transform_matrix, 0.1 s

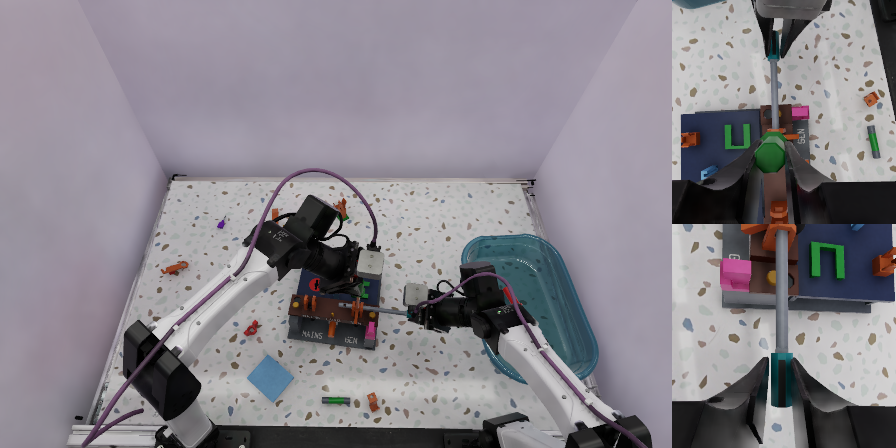R 257 -143 132, 26 77 -58, 96 -13 25, 17. L 268 -21 242, -8 -77 -63, -98 16 -7, 18. Camera -94 14 996, 56 1 -83, 1 -100 -1
right matrix: -0.117 0.959 0.259 0.257 0.623 -0.132 0.771 -0.143 0.774 0.252 -0.581 0.132; gripper: 0.017
left matrix: -0.154 -0.985 -0.081 0.268 -0.614 0.160 -0.773 -0.021 0.774 -0.070 -0.629 0.242; gripper: 0.018

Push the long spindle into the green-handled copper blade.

right matrix: -0.122 0.960 0.252 0.260 0.610 -0.128 0.782 -0.133 0.783 0.250 -0.570 0.132; gripper: 0.000
left matrix: -0.155 -0.985 -0.079 0.268 -0.614 0.159 -0.773 -0.021 0.774 -0.072 -0.630 0.242; gripper: 0.000
